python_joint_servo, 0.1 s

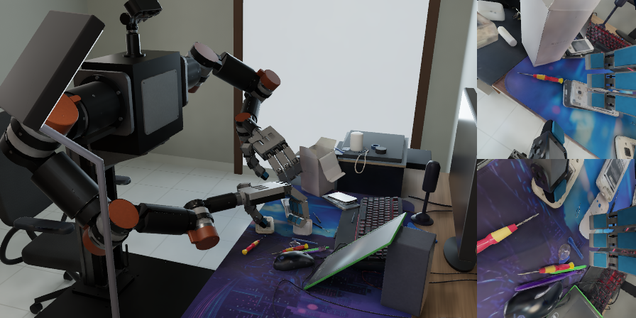R joints 137 -93 7 48 -98 -29 -43, 496 -33 43, 24 -2 -97, -96 -15 -24, 58, tips -99 -58 140, -112 -130 143, -85 -146 139, -59 -163 137. L joints -142 -58 9 102 -131 34 -80, 417 217 91, 27 35 -90, 93 -34 14, 57, tips -101 59 139, -109 131 141, -82 147 140, -51 156 134. Camera 847 -1352 754, -32 88 -34, 94 34 0
right.servo_j([2.390, -1.625, 0.118, 0.834, -1.714, -0.508, -0.757])
right.gripper.move(0.058)
right.move_thumb(-0.099, -0.058, 0.140)
right.move_index(-0.112, -0.130, 0.143)
right.move_middle(-0.085, -0.146, 0.139)
right.move_ring(-0.059, -0.163, 0.137)
left.servo_j([-2.476, -1.004, 0.151, 1.788, -2.286, 0.595, -1.400])
left.gripper.move(0.057)
left.move_thumb(-0.101, 0.059, 0.139)
left.move_index(-0.109, 0.131, 0.141)
left.move_middle(-0.082, 0.147, 0.140)
left.move_ring(-0.051, 0.156, 0.134)

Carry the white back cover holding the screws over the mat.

right.servo_j([2.417, -1.630, 0.080, 0.828, -1.678, -0.499, -0.739])
right.gripper.move(0.059)
right.move_ring(-0.058, -0.163, 0.136)
left.gripper.move(0.058)
left.move_thumb(-0.101, 0.060, 0.139)
left.move_middle(-0.081, 0.146, 0.139)
